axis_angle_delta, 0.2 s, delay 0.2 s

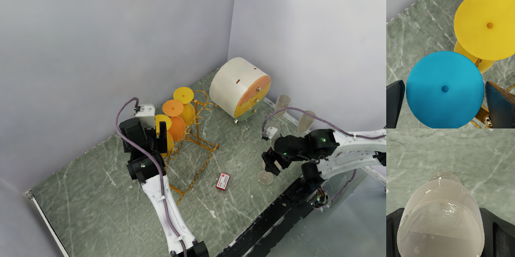R 143 -212 142, 61 10 -79, 19 -98 2, 70. L 425 152 345, 70 -49 -52, -60 -80 -6, 82. Camera -65 369 1153, 43 -37 -82, -65 -76 0

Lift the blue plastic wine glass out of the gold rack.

right position: -0.3 0.0 -0.5; rotation: -0.31 0.94 0.11 1.9; gripper: 5.5
left position: 0.1 0.0 0.1; rotation: 0.06 -0.98 0.21 0.5; gripper: 6.0
